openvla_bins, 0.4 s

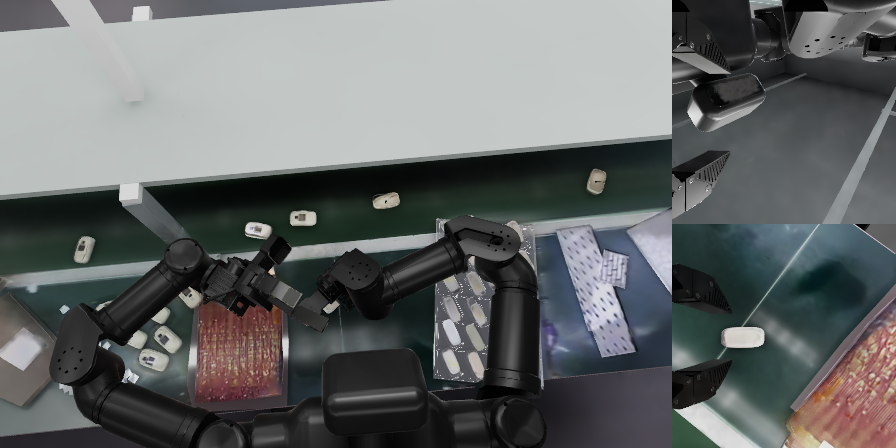R 2 191 1206, 0 35 94, -69 -68 25, 59. L -34 153 756, 75 24 -62, -42 -55 -72, 95. Camera 1265, -1 -35 -94

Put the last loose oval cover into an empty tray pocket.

125 128 126 129 128 125 142 128 128 128 128 128 128 224
